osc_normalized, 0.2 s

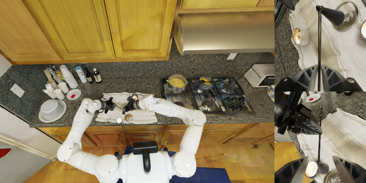R 476 135 190, 33 68 -65, 75 -61 -25, 40. L 524 220 149, 44 -48 -76, -63 43 -64, 3. Camera -109 32 1116, 63 -2 -78, -6 -100 -2

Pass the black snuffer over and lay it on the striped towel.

[-0.006, 0.022, 0.007, 0.000, 0.000, 0.000, -0.02, 0.007, -0.010, 0.006, -0.002, -0.002, 0.021, 1.00]
